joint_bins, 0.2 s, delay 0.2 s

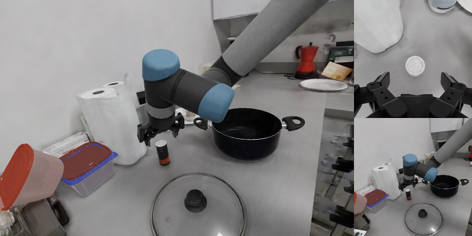R joints -167 -53 97 -156 -107 37, 686 217 125, 40 -21 -89, -46 -89 0, 85. Camera 318 522 430, 61 -65 -45, -77 -63 -13

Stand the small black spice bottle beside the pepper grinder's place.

127 133 126 125 129 127 216
